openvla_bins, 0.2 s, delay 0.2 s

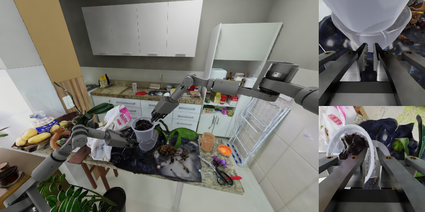R -35 87 681, -50 60 63, 83 13 54, 8. L -148 233 682, 59 41 70, 58 39 -71, 10. Base. Camera 594, 1 -88 -47

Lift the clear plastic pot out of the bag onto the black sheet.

128 125 126 128 128 129 0 127 128 129 128 128 128 39 128 128 128
